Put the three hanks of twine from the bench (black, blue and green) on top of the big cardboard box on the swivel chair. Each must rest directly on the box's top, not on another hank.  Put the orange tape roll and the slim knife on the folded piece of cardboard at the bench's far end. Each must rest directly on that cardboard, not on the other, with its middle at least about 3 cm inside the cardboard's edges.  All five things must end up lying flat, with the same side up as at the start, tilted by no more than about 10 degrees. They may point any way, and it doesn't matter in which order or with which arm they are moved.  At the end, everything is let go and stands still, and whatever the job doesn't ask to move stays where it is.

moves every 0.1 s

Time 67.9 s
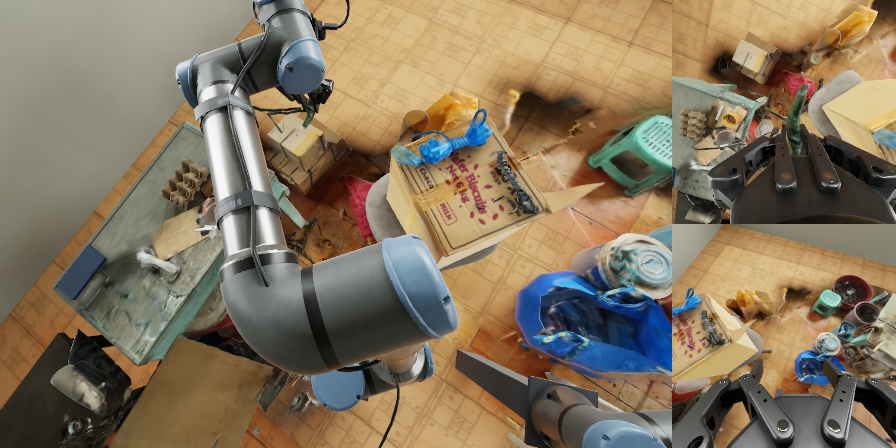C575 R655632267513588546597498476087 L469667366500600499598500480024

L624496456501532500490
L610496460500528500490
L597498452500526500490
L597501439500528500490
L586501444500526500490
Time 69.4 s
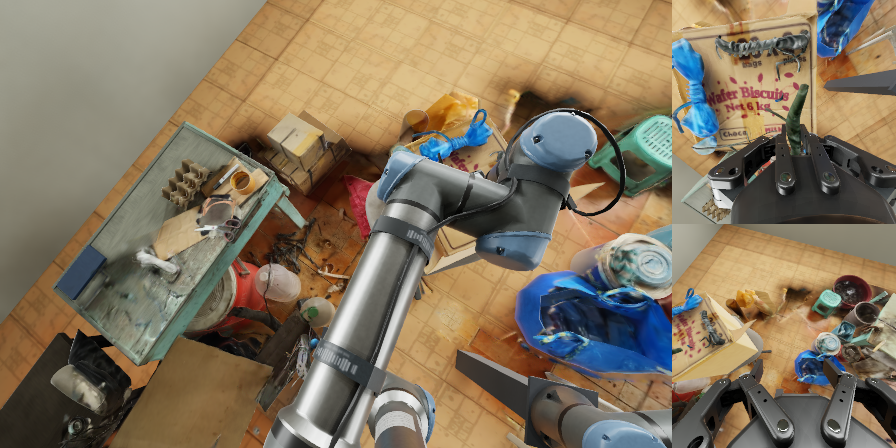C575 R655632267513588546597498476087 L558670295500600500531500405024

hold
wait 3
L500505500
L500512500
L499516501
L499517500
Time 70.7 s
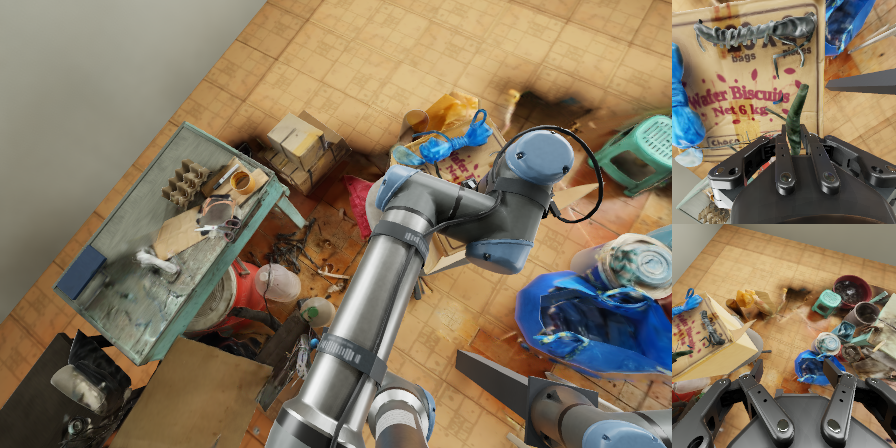C575 R655632267513588546597498476087 L558681295500600500530500405024

L499514500
L500511501
L500509501
L500507500
L500506500
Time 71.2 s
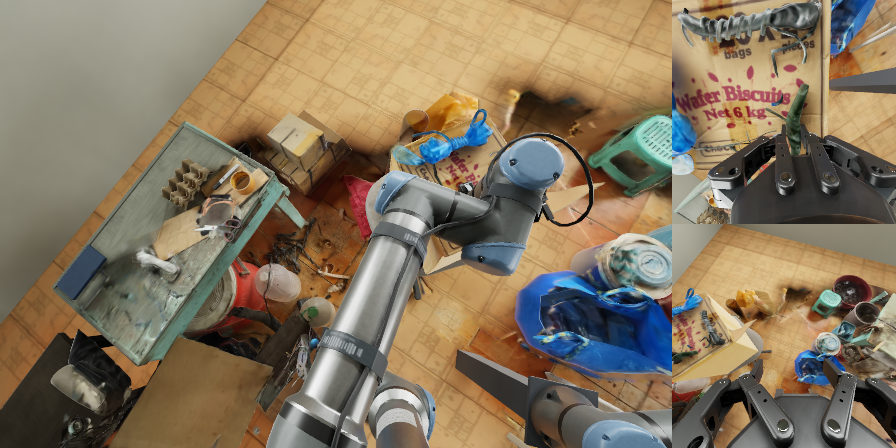C575 R655632267513588546597498476087 L558685295500600500530500405024

L500503500500500500514
L500502500500500500514
L500501500500500500514
L500501500500500500509
hold
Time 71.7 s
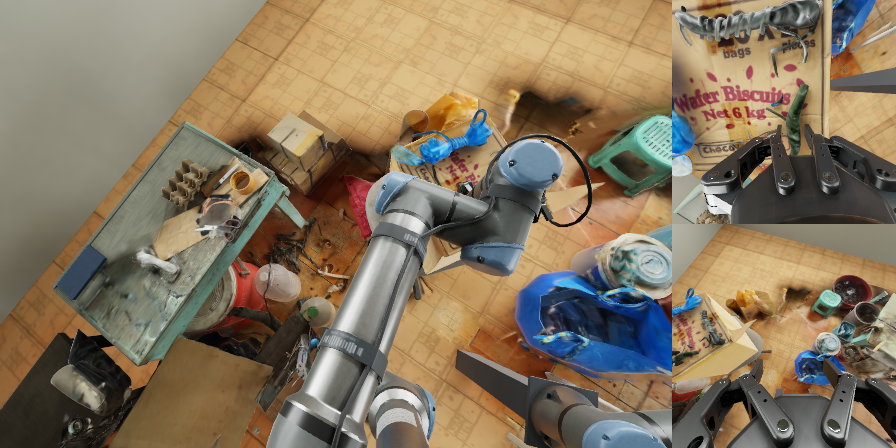C575 R655632267513588546597498476087 L558686295500600500530500405038

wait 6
L500491500
L500482500
L500459501
L500443501
L500439501
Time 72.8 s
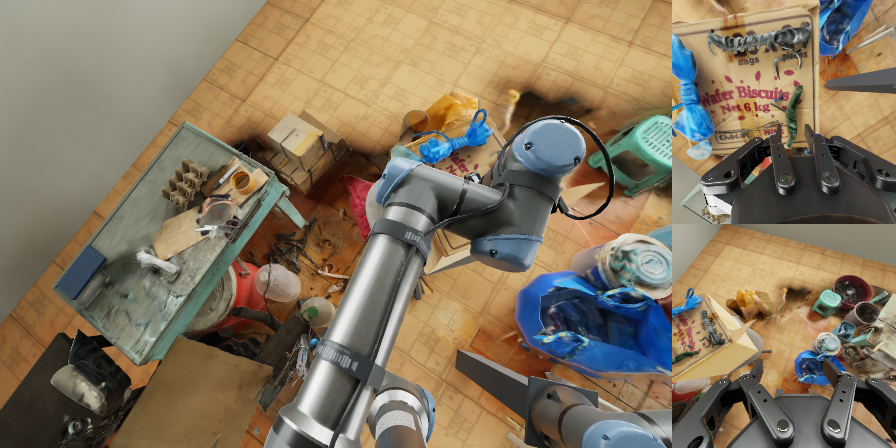C575 R655632267513588546597498476087 L557672295500600500530500405038

L500448500
L500471500
L500486500
hold
hold
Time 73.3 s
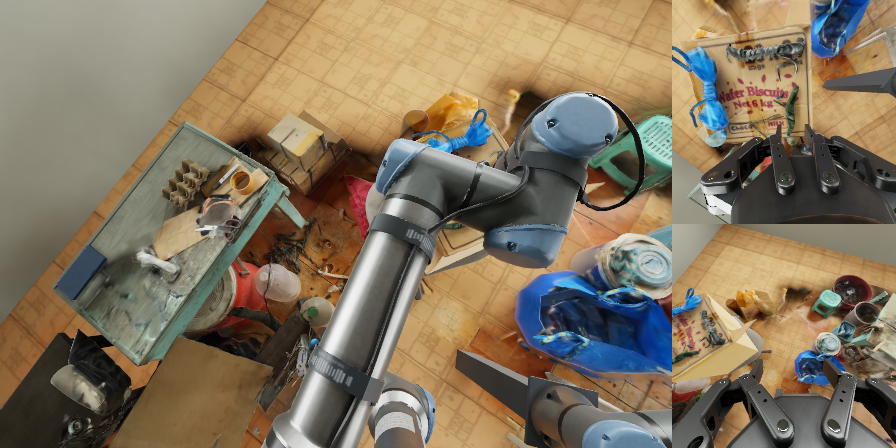C575 R655632267513588546597498476087 L558662295500600500530500405038

hold
hold
hold
hold
hold
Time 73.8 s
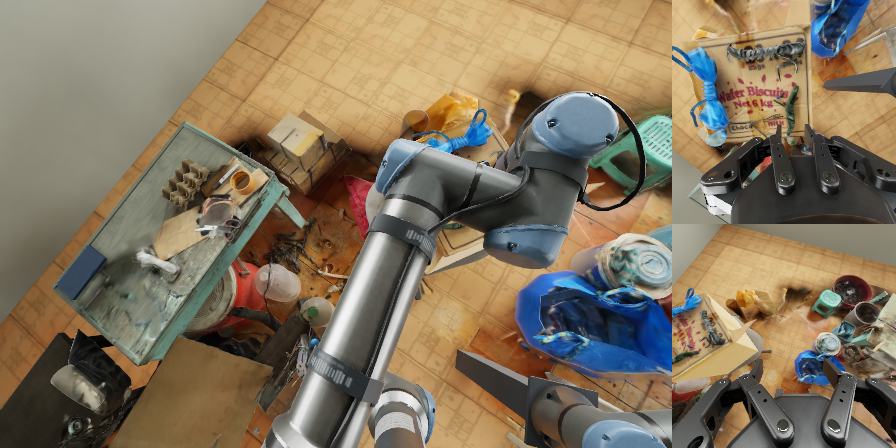C575 R655632267513588546597498476087 L557661295500600500530500405038

hold
hold
hold
hold
hold
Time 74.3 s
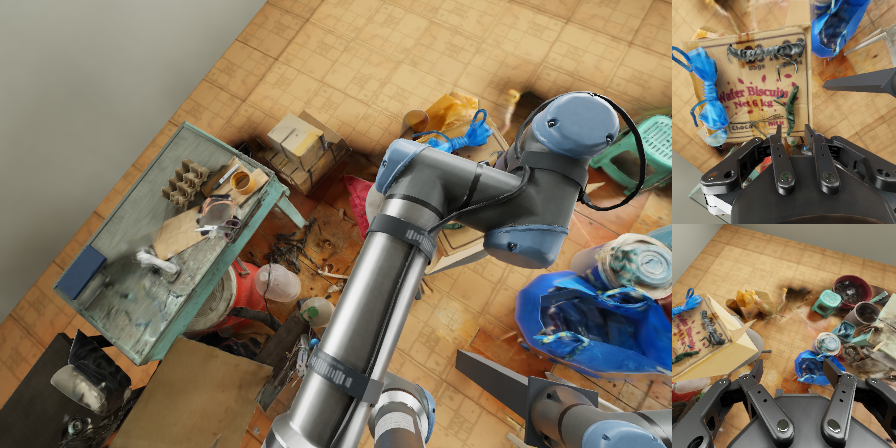C575 R655632267513588546597498476087 L558661295500600500530500405038

done
